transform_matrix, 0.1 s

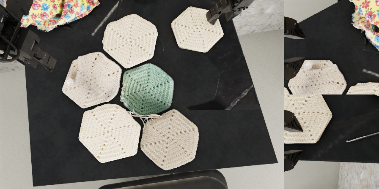R 591 -278 41, 18 3 -98, 11 -99 -1, 42. L 500 271 99, 0 0 -100, -42 -91 0, 43. Camera 136 -19 853, 29 2 -96, -14 -99 -6
right matrix: 0.979 0.105 0.177 0.591 0.102 -0.994 0.026 -0.278 0.178 -0.007 -0.984 0.041; gripper: 0.042
left matrix: 0.909 -0.417 0.002 0.500 -0.417 -0.909 -0.003 0.271 0.003 0.002 -1.000 0.099; gripper: 0.043

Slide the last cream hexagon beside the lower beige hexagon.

right matrix: 0.978 0.106 0.177 0.591 0.104 -0.994 0.022 -0.277 0.179 -0.003 -0.984 0.033; gripper: 0.043
left matrix: 0.909 -0.418 0.003 0.500 -0.418 -0.909 -0.004 0.271 0.004 0.002 -1.000 0.099; gripper: 0.044
